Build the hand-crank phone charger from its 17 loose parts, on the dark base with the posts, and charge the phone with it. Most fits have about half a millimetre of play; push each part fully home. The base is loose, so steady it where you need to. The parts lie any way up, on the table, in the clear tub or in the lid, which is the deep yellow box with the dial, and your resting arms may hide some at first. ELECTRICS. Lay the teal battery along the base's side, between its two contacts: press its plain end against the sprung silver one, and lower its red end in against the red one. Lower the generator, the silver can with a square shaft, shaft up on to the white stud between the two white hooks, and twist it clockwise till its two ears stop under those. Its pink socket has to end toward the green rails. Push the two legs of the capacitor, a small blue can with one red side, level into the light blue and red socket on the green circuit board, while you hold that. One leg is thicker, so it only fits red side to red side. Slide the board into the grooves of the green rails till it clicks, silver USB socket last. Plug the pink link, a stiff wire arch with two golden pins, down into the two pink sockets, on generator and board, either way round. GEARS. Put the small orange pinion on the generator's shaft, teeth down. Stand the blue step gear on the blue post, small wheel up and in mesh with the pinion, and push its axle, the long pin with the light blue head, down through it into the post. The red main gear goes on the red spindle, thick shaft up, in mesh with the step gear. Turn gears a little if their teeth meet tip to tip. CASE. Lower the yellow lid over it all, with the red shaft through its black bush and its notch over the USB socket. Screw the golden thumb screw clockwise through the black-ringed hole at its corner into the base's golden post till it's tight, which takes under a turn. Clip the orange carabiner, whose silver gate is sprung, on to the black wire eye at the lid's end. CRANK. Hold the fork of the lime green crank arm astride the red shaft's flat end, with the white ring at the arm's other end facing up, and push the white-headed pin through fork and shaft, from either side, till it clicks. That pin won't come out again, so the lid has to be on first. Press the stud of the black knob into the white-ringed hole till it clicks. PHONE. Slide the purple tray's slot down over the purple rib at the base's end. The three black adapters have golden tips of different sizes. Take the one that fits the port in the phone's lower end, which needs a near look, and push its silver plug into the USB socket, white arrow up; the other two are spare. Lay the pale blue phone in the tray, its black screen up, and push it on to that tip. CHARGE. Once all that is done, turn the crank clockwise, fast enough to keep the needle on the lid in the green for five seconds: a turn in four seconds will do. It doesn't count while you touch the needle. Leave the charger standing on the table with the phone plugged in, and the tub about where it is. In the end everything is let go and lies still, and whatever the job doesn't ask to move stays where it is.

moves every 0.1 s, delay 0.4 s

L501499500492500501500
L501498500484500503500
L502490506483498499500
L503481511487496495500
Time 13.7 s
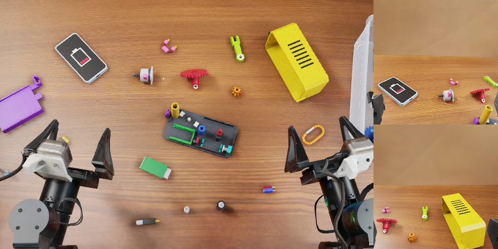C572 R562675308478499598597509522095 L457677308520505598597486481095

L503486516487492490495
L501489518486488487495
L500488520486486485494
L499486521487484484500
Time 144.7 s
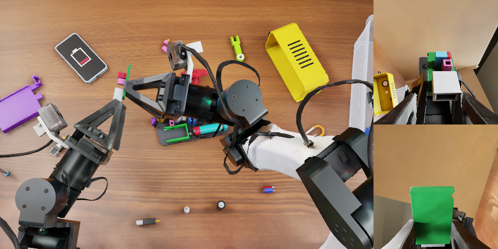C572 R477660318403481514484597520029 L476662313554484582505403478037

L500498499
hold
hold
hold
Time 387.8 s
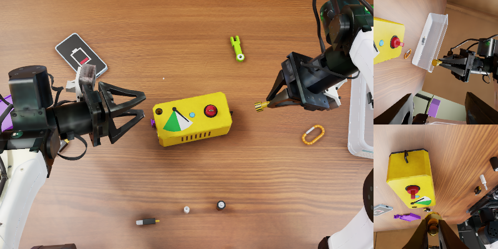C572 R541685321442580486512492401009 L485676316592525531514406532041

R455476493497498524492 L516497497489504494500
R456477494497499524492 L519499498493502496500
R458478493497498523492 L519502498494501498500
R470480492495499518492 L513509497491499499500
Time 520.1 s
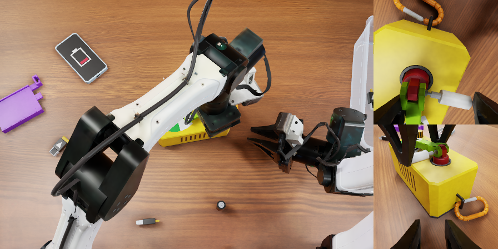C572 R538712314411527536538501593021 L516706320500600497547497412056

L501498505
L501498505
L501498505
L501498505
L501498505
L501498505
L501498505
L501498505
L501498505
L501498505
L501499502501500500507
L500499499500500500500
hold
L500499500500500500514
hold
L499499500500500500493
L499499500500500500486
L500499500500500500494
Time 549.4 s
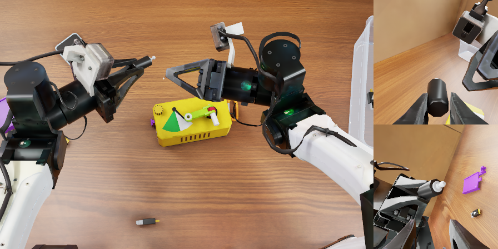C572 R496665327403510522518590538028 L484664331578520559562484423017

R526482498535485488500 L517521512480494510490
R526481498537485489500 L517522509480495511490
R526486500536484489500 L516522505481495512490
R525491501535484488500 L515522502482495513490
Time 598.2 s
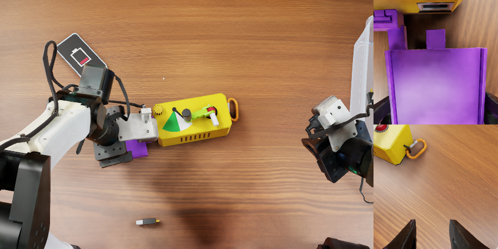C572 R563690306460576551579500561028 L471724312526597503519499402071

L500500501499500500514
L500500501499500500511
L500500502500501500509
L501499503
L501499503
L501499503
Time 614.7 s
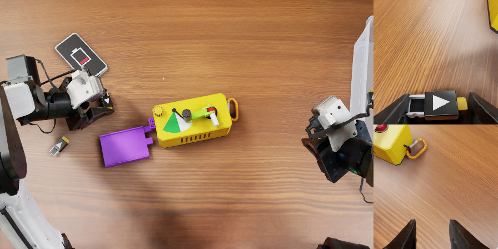C572 R563690306460576551579500561028 L460724338575559531537500407054

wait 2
L496488502501500500500
L493476504503500501500
L491472501503500501500
L493470497503500501500
L495476499504500501500
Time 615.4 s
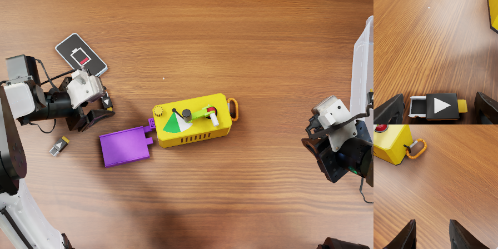C572 R563690306460576551579500561028 L460724338575559530537500407060

L498483502505501501500
L499488503505501501500
L500489503504501501500
L500489503504500501500
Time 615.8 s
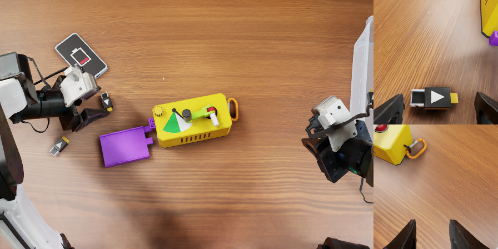C572 R563690306460576551579500561028 L458719336575559529538496408060

L500489503504500501500
L500490502503500500500
L501494500
L501498500
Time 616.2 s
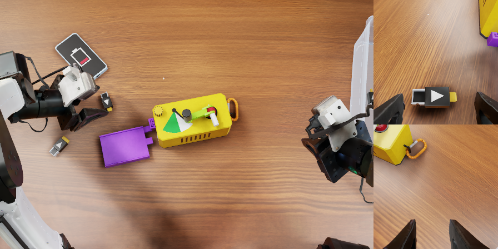C572 R563690306460576551579500561028 L458718336575559529538497407060

hold
hold
L505501494497493500500
L508504489493487501500
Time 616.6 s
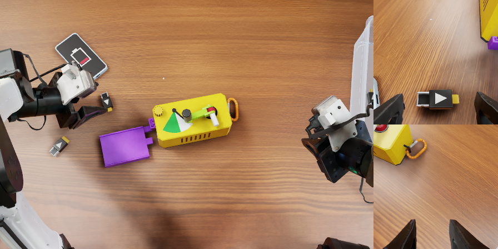C572 R563690306460576551579500561028 L457716337575559531538500407060

L508505486489480501500
L507507488485477501500
L505509489483474501494
L502510491484472501495
L500511490484471501500
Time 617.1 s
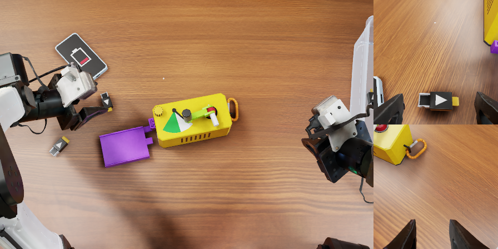C572 R563690306460576551579500561028 L458714336572558538544504410060

L499511491484471501500
L498511492484470502500
L497510493486470503500
L495510494487469503494
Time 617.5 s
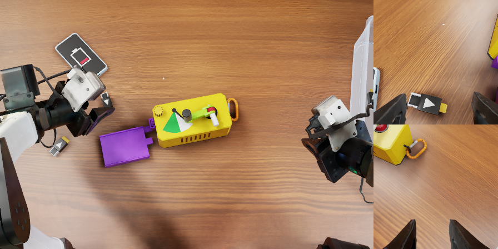C572 R563690306460576551579500561028 L460712334562562548562499422055

L493510494488469503494
L492510494488469504495
L491510494489468504500
L491506497490468504500
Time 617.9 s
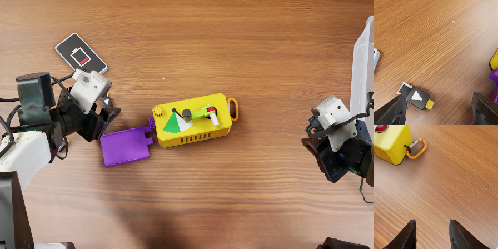C572 R563690306460576551579500561028 L462712332549568555579492439053

L490503499491467504500
L489501500492467505500
L489498502494467505500
L489496504495467506494
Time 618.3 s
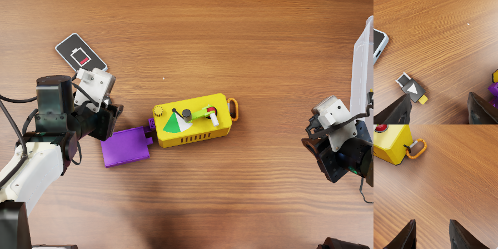C572 R563690306460576551579500561028 L463711330533574559592490461047

L489497503495467506494
L489497504496467506500
L489499504496467506500
L489501504496468506500
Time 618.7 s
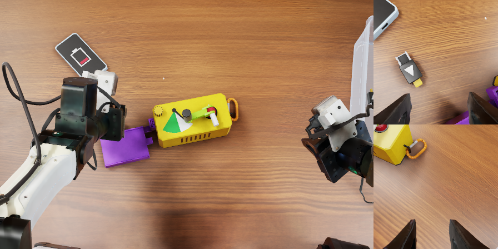C572 R563690306460576551579500561028 L464712327516582555599489486046

L489502504496468507500
L489504507499475506500
L489506510502483505500
L488508509503489504500
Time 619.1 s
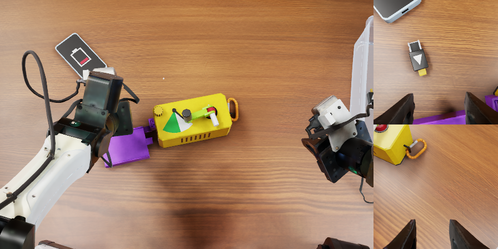C572 R563690306460576551579500561028 L464711326499587550599493513042

L490509510503492504500
L490511509502494504500
L489513507500495505500
L489511505500495505500
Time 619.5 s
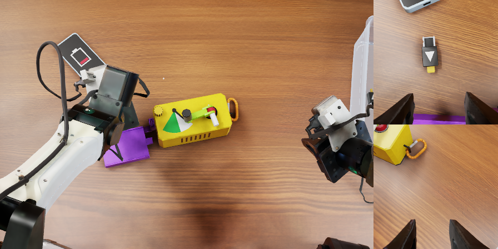C572 R563690306460576551579500561028 L463712326488588545595496532042

L490509503500496505500
L491506503500496505500
L491507502500496505500
L491506503500496505500
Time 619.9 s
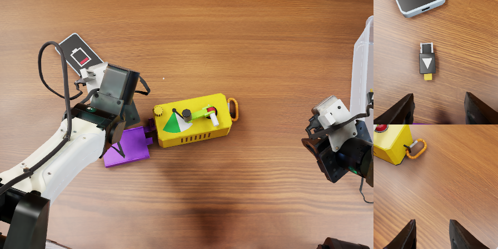C572 R563690306460576551579500561028 L464713328488588547594495534042

L491506502500496505500
L492505502501496504500
L494501502501497503500
L496501500
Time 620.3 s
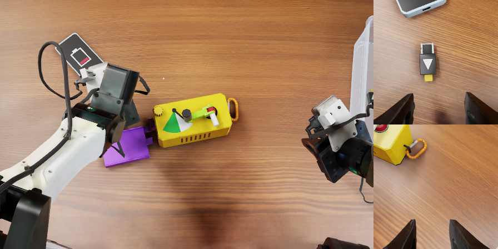C572 R563690306460576551579500561028 L463714329487588547594495534042

L498501500
hold
hold
hold
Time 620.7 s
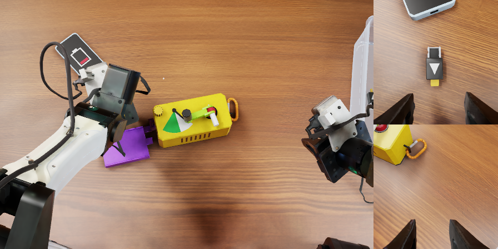C572 R563690306460576551579500561028 L461715329483587547593498537042

hold
L499507504
L498514507
L499516508
L499514505
L500512504
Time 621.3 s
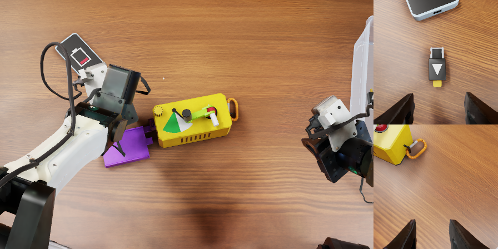C572 R563690306460576551579500561028 L461715329482587546592499538042

L500511503500503499500
L501509501499504499500
L501509499498504500500
L501511499498504500500
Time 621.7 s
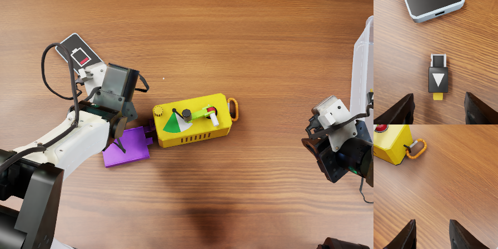C572 R563690306460576551579500561028 L460719332481586547592499540042

L501511501499503499500
L501511501499503499500
L502509498498503499500
L503507496498503500500
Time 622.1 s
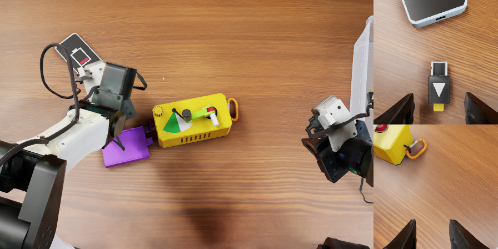C572 R563690306460576551579500561028 L459721334481586547592499540042

L503504496498503499500
L503504497498503499500
L503504497498503499500
L503504497498503499500
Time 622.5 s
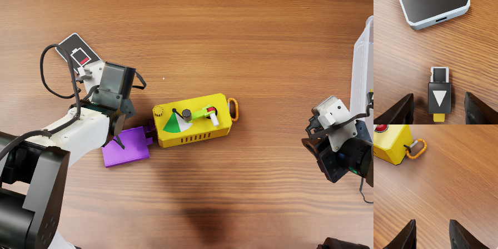C572 R563690306460576551579500561028 L458723335481586548592498540042

L503503497499503500500
L502503497
L501503497
L501503497
L501502498
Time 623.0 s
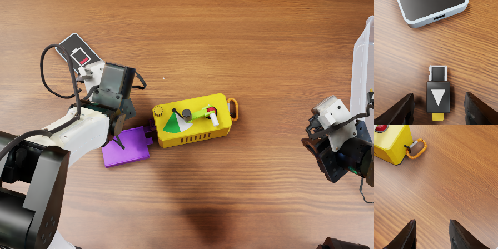C572 R563690306460576551579500561028 L459724335482586547592498539042

hold
hold
hold
L499500499500500500460
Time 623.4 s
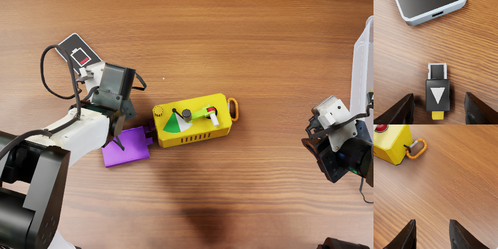C572 R563690306460576551579500561028 L459724335482587547593499538042

L499500500500500500460
L500500500500500500482
L500500500500500500482
L500500500500500500482
hold
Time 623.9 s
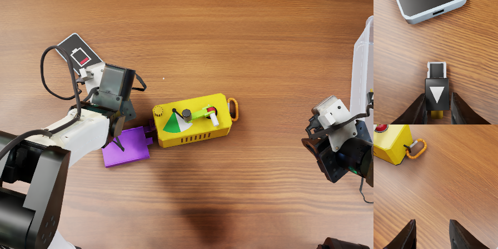C572 R563690306460576551579500561028 L459724334482587547593499538019

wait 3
R488505507496502497494 L502488502501502499490
R476509513492504495494 L503476504502503499490
R472513518488507494500 L505466506503505499490
R475511522488512492493 L507468506505509499490
R476508526490514491493 L508473505505513499490
R478506525491515491500 L507482498503516499490
R477506526491515490494 L506487494501518500490
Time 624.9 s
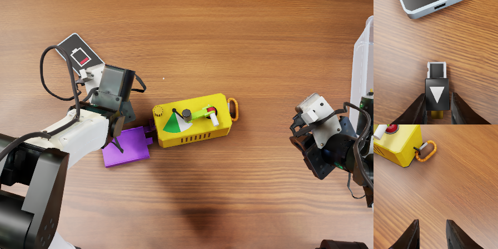C572 R555692307460580545576502565023 L459724332482588545593500536019

R475506527491514490494 L506489493501519500490
R476507524491513491500 L507487496502518500490
R475508524491512490500 L508487496502518500490
R473507524492511490500 L508488496502519500490
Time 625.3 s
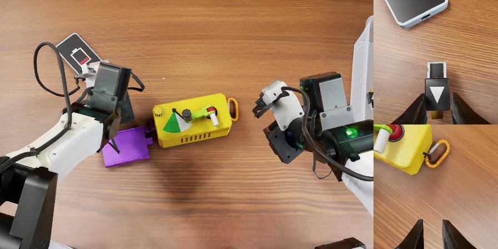C572 R544697312469588535579504561014 L460718332489587548597499524019

R472507525493510491500 L508489495501518499490
R477512522495510492491 L508489493501521499490
R480518520496509493491 L510489492501524499490
R492524510496507494500 L510491490501526500490
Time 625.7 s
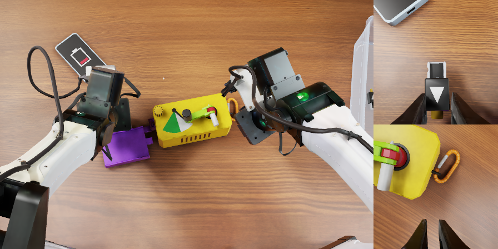C572 R533700319479595524584505555010 L462717330496588548600501507019

R502528501496505494500 L512492489501528500490
R509525494495503494500 L512493488500528500490
R513527486493502492500 L513493488501529500490
R515528483491501491500 L513489493503529499490
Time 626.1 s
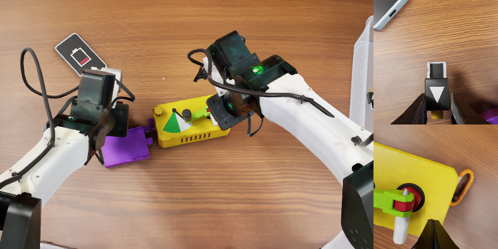C572 R524705324487598516587503549000 L463716328506588548599500487019

R516531481490501491500 L514485497504529499490
R515530482490501491500 L514487496503529499490
R515530483491501491500 L514487496503529498490
R515530483491501491500 L514486498504529498490
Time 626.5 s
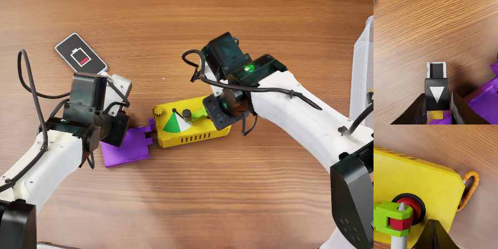C572 R524708324488598515588503547000 L466716324517589543592501462019

R514530483491501491500 L515486498504529498490
R515530483491501491500 L515487498504529498490
R515530483491501491500 L514489498504529498490
R515530483491501491500 L513489498504528498490
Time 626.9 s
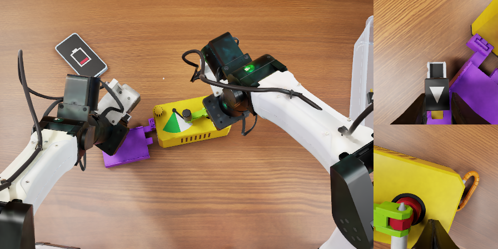C572 R524708324488598515588503547000 L468716320527590534579500439019

R515530483491501491500 L513489497504528497490
R515530483491501491500 L514489498504529497490
R515530483491501491500 L515490498504529497490
R515530483491501491500 L514495498504523497490
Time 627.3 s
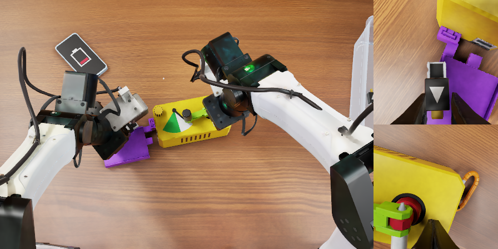C572 R524708324488598515588503547000 L471716316535590524559499419019

R515530483491501491500 L513500499503517497490
R515530483491501491500 L511502498502512497490
R515530483491501491500 L512502498501509497490
R515530483491501491500 L511499499501507496490
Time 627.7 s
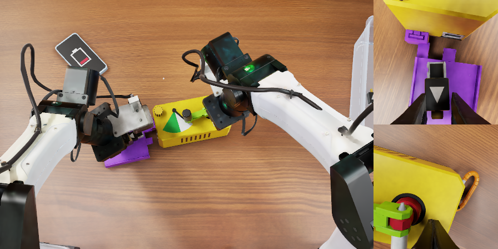C572 R524708324488598515588503547000 L473716313540591513536498407019

R515530483491501491500 L511500500501504496490
R515530483491501491500 L512501502501503496490
R515530483491501491500 L513502501500502497490
R515530483491501491500 L513504499499501497490
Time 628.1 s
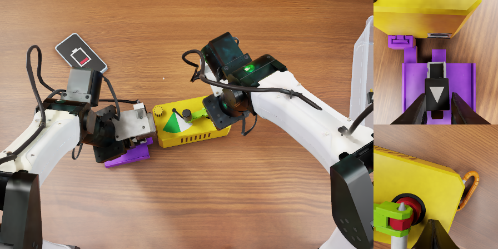C572 R524708324488598515588503547000 L474719311541591509525498403019

R515530483491501491500 L511502499
R515530483491501491500 L508500498499499497490
R515530483491501491500 L506499498498499497490
R515530483491501491500 L506499497498499498490
